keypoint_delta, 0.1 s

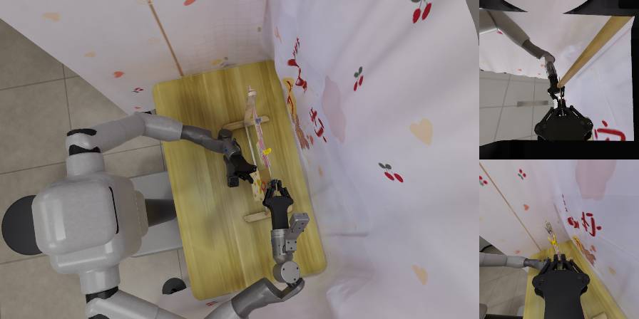R 112 967 49, -6 19 98, 97 26 1, 11. L 47 1106 63, 44 -59 -68, 88 44 19, 2. Camera 1446, 0 99 12, 100 0 0

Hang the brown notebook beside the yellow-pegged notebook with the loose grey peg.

R500500500511504500489499500 L499505500496498500504502501
